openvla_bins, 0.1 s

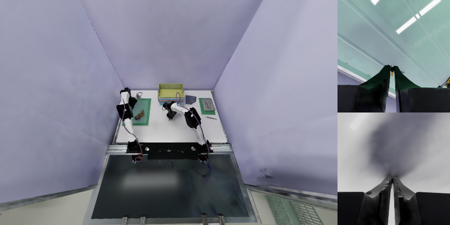R 18 73 1055, 12 42 90, 77 53 -35, 7. L -427 -63 1122, 9 43 90, 77 54 -34, 6. Camera 954, 1 -52 -85

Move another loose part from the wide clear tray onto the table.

128 127 127 128 128 128 5 128 128 128 128 128 128 2
